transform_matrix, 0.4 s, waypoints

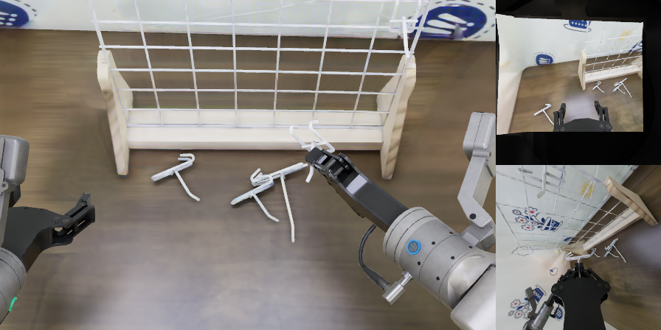R 485 -65 229, 71 57 -41, -14 -47 -87, 3. L 457 222 181, 77 -13 -62, -14 -99 3, 72. Camera 123 3 1015, 41 0 -91, 1 -100 0
right matrix: 0.691 -0.135 0.710 0.485 -0.677 -0.466 0.570 -0.065 0.254 -0.874 -0.414 0.229; gripper: 0.003
left matrix: 0.619 -0.143 0.772 0.457 -0.069 -0.989 -0.128 0.222 0.782 0.025 -0.622 0.181; gripper: 0.072

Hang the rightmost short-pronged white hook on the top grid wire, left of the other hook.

right matrix: 0.676 -0.238 0.697 0.533 -0.726 -0.056 0.685 -0.054 -0.124 -0.970 -0.211 0.305; gripper: 0.000
